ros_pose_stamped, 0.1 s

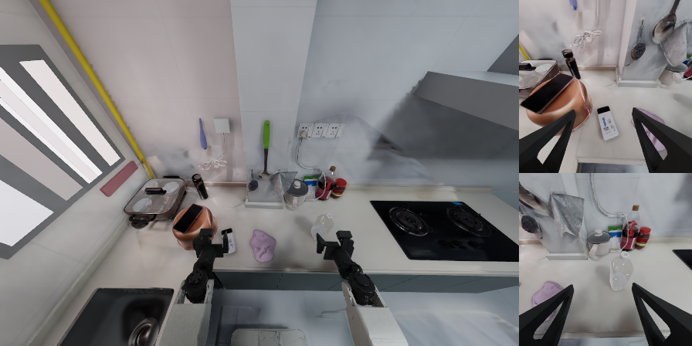R 447 -240 487, 93 1 -36, -1 -100 -3, 89. L 451 255 493, 94 2 -35, 2 -100 -1, 89. Base. Head 0 42. Camera 155 62 1117, 75 0 -67, 0 -100 0
right_pose: {position: {x: 0.4466, y: -0.2398, z: 0.4870}, orientation: {x: -0.826, y: 0.012, z: -0.564, w: 0.012}}
right_gripper: {position: 0.0893}
left_pose: {position: {x: 0.4511, y: 0.2555, z: 0.4933}, orientation: {x: -0.822, y: -0.005, z: -0.569, w: 0.009}}
left_gripper: {position: 0.0889}
base: {forward: 0.0000, left: 0.0000, turn_left: 0.000}
head: {pan: 0.000, tilt: 0.735}

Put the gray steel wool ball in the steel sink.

left_pose: {position: {x: 0.4512, y: 0.2555, z: 0.4934}, orientation: {x: -0.822, y: -0.005, z: -0.569, w: 0.009}}
left_gripper: {position: 0.0895}
base: {forward: 0.0100, left: -0.0020, turn_left: -0.001}
